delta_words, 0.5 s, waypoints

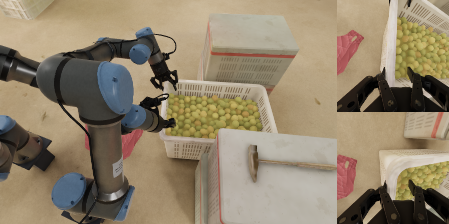R 10 790 691, 38 88 -30, 92 -39 0, 57. L -7 787 469, 36 86 37, 92 -39 0, 57. Camera 1073, 0 82 57, 100 0 0

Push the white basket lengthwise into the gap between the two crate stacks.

R right 12 up 6 near 1 tipaway 0 close 1 L right 7 up 8 near 1 tipnear 1 tipright 1 close 1
